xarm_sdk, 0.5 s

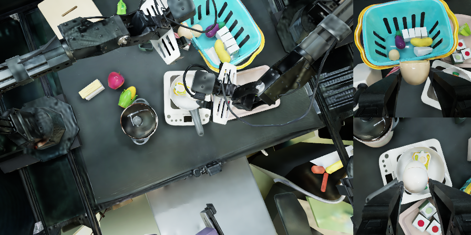R -90 -34 157, 32 49 -81, 84 -54 0, 35. L 65 -41 225, 5 -67 -74, -100 -8 1, 37. Camera -175 61 859, 7 -1 -100, -36 -93 -1
right.set_servo_cartesian([-90.5, -34.0, 156.8, -179.9, -35.7, 57.1])
right.set_gripper_position(446)
left.set_servo_cartesian([64.7, -40.5, 225.2, 179.0, -41.9, -84.5])
left.set_gripper_position(474)

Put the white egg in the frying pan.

right.set_servo_cartesian([-92.9, -28.6, 148.3, -180.8, -36.3, 55.6])
right.set_gripper_position(0)
left.set_servo_cartesian([92.5, -147.9, 197.1, 180.3, -26.8, -78.2])
left.set_gripper_position(1)
